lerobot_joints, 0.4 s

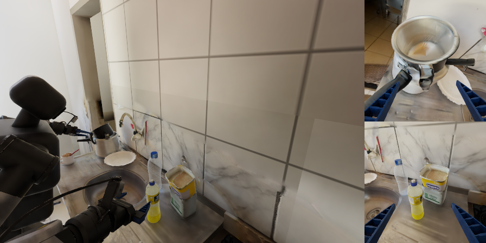R joints 39 -27 -64 -124 57 -67 31, 241 -409 255, 89 38 -27, 39 -92 -3, 101. L joints 20 39 55 -108 -86 -64 -76, 335 520 208, 90 -12 -42, 8 -90 42, 101. Camera 16 -883 698, 66 69 -30, 73 -69 0
{"right_j1.pos": 39.2, "right_j2.pos": -27.2, "right_j3.pos": -63.5, "right_j4.pos": -123.6, "right_j5.pos": 56.5, "right_j6.pos": -67.5, "right_j7.pos": 31.3, "right_grip.pos": 100, "left_j1.pos": 20.1, "left_j2.pos": 39.1, "left_j3.pos": 55.0, "left_j4.pos": -107.7, "left_j5.pos": -86.3, "left_j6.pos": -63.9, "left_j7.pos": -75.7, "left_grip.pos": 100}

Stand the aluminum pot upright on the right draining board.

{"right_j1.pos": 39.2, "right_j2.pos": -27.2, "right_j3.pos": -63.5, "right_j4.pos": -123.6, "right_j5.pos": 56.5, "right_j6.pos": -67.5, "right_j7.pos": 31.3, "right_grip.pos": 100, "left_j1.pos": 17.7, "left_j2.pos": 39.4, "left_j3.pos": 52.3, "left_j4.pos": -106.3, "left_j5.pos": -88.6, "left_j6.pos": -61.9, "left_j7.pos": -76.4, "left_grip.pos": 45}
